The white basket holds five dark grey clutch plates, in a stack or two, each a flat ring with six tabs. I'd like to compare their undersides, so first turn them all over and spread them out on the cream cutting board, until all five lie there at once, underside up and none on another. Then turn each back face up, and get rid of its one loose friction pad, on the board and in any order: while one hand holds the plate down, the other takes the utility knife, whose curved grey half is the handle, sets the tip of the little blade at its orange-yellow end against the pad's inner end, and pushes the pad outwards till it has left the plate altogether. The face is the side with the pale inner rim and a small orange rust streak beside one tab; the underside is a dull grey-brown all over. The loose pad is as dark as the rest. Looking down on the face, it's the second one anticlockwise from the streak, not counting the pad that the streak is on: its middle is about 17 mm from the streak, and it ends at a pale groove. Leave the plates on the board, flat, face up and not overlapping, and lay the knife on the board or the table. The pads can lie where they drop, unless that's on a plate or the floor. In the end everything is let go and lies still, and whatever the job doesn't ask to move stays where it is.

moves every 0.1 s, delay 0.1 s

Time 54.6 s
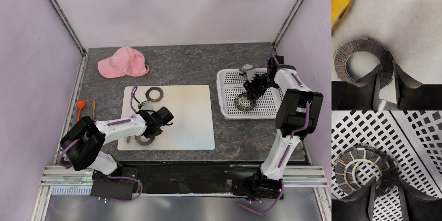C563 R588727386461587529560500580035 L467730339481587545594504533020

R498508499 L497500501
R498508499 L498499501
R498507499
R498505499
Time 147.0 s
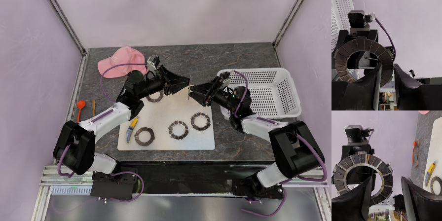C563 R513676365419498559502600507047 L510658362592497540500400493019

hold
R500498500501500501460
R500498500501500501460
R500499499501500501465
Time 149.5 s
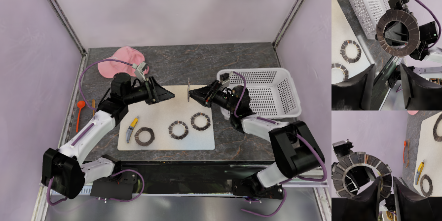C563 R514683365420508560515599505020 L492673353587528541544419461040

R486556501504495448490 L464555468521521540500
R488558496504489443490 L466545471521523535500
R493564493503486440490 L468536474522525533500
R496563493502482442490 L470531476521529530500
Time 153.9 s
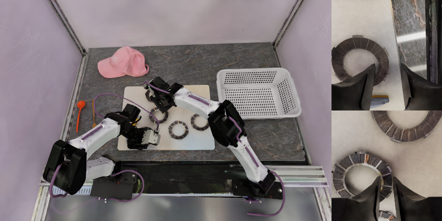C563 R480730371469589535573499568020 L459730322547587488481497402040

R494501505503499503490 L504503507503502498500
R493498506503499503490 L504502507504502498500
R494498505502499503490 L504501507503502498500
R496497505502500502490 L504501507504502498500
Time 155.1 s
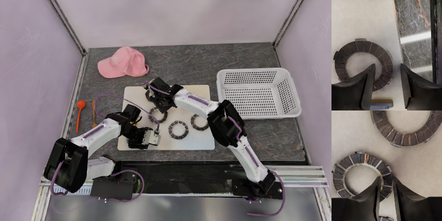C563 R479731372467587537573499568020 L460731323549587489479500402040

hold
R499499501500499501517 L499500500500499500461
R499499501500499501517 L499500500500499500461
R499498501500500501515 L499500499499499501475
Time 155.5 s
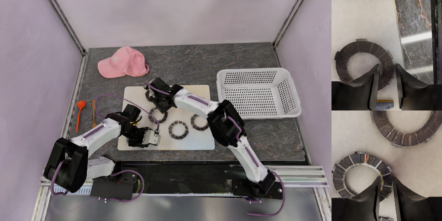C563 R478731372467587536573499568027 L460731324549586490479500402022

L499501499499500501482
L499500499499500501482
L499500499499500501482
hold
R500491500 L499492499
R500484499 L499485499
R500474499500501502500 L500474499499498500490
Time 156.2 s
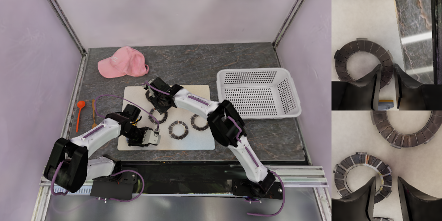C563 R478730372467587537573499568035 L460731323549586489479500402019

R502467498499503504500 L501463501499496500490
R502458498498508512500 L507453507499487497490
R499444499498512521500 L512448510497480494490
R499430502497518533512 L519448515494469490490
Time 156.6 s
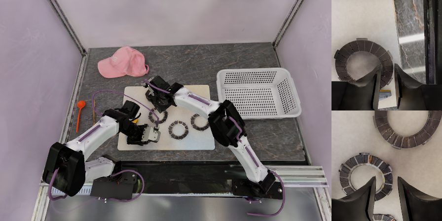C563 R478727372465586537574502567035 L461723324550586490484498401019

R499425505497521542512 L525447519491461486490
R502428504495523549509 L531446524489455480490
R504431502494522553500 L536443530488452475490
R511437496492519552500 L538441534490454472490
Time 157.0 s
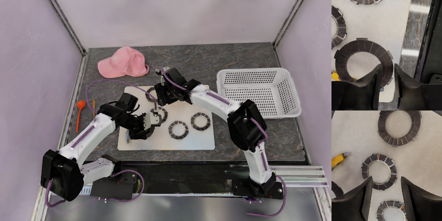C563 R483708373444570544581536547047 L467710329560580503524486404019

R516437494493516550500 L539438536491458470490
R521435490493512549500 L538434537492463467490
R525433488494510548500 L537431538493466466490
R529433484494506547500 L535428538493469464490
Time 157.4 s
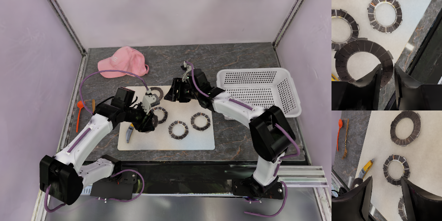C563 R491698371430551550569567529047 L474701336570569518551468420019

R533435481495504546500 L534424537493472463490
R536438477495501545500 L532421536493475461490
R540442474495498543500 L531418535493478460490
R542449478496499538500 L529416533493481459490
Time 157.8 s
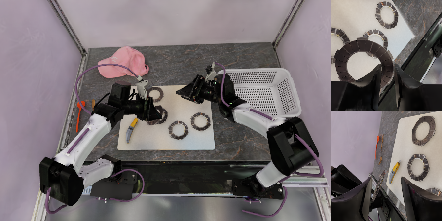C563 R504685368420524555539591517047 L482689344579552531560442444019

R545456481497500533500 L527417530493484458490
R537468485497501526500 L524420527491488458490
R530478488497501521500 L522425524490491459490
R517488492497501515500 L519432522488494460490
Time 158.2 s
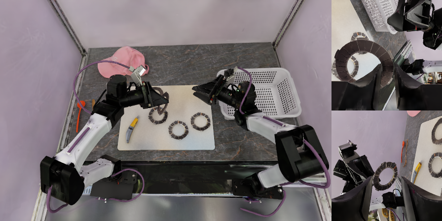C563 R520677366419502559510599509047 L490671353588525541541415466019

R510496495497502510500 L518435520487495461490
R499500494498500506500 L517444521489495465490
R491504492498498503500 L516451522490495469490
R491506493498498502500 L520461519493496476490
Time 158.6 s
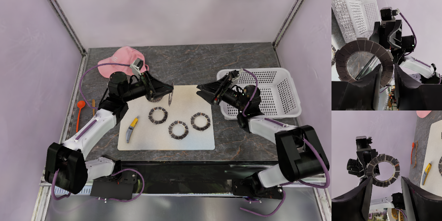C563 R521674365420497560503600509047 L495663360590508544515402487019

R494506494498498501500 L524469515495497481490
R497505495 L527473511499497486490
R499505496 L526474509503497490490
R499505496 L525469504507498491490
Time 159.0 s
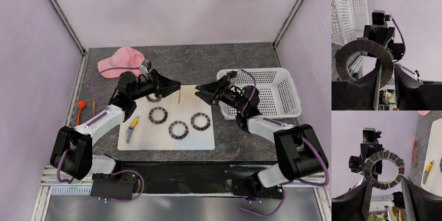C563 R520675364419497558502600508047 L504667363591507541507400502019

R499505496 L523464499510500492490
R499505496 L516461500511500492490
R499505497 L508461502511498492490
R499502498 L502462505511497492490
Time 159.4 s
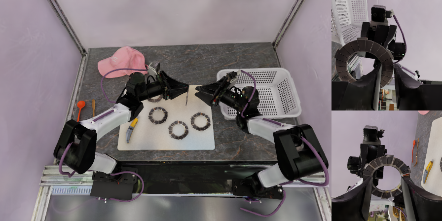C563 R520676364419497558502600508047 L509667361592507538507400503019

L500464506511496492490
L500464506511496492490
L500465505511496492490
L500467504510497493490
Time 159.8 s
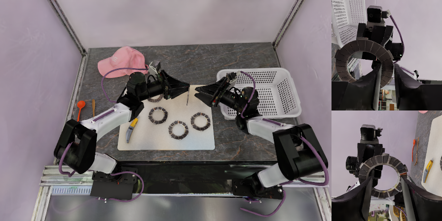C563 R520676363419497558501600507047 L510664362592504539504400500019

L500475502508498495490
L499483500505499497490
L499491498502499498490
L499496498
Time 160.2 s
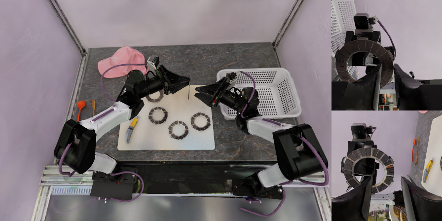C563 R520676363419497558501600507047 L510658363591498541500400494019

L499498498
L499500498
L500502498
L500503499
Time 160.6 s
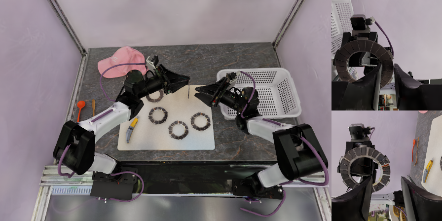C563 R520676363419497558501600507047 L509657363591496542499400493019

L500504499
L500505499
L500504499
L500504499
L500504499
R497499502 L500504500
R494497503501501499500 L500504500
R490496505502501499500 L500504500
R488495508503501499500 L500504500
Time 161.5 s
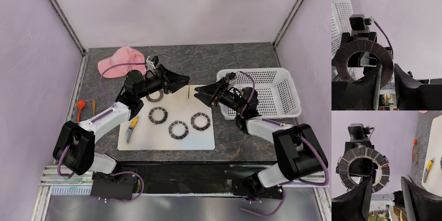C563 R519676363418497558501600507047 L510656363591496542499400493019

R487495509504502499500 L500504500
R487494511504502498500 L500504500
R488494511504502499500 L500504500
R490493511504502499500 L500503500
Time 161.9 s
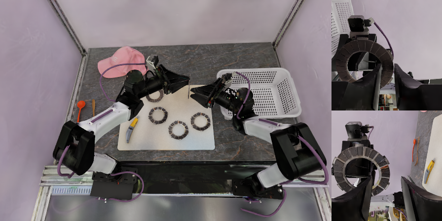C563 R515676363419497558502600507047 L510657363591496542499400493019

R494495511503501499500 L500503500
R497495510503501499500
R498494509503501499500
R498495508503501499500
